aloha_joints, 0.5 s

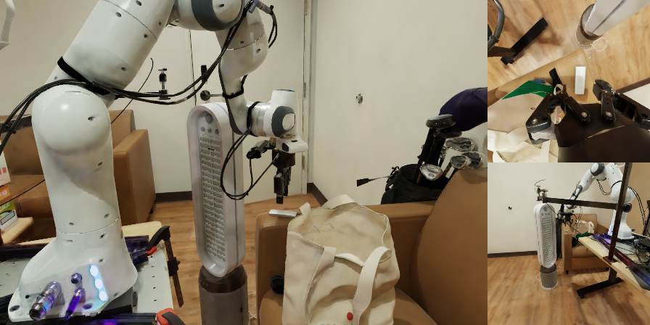R joints 14 38 15 -112 -16 147 75, 525 299 71, -3 1 -100, 59 81 -1, 65. Camera 118 -634 507, 27 92 -29, 95 -30 -3
[0.242, 0.658, 0.264, -1.955, -0.277, 2.567, 1.304, 0.75]

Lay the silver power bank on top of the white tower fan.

[0.255, 0.670, 0.251, -1.934, -0.298, 2.570, 1.324, 0.74]
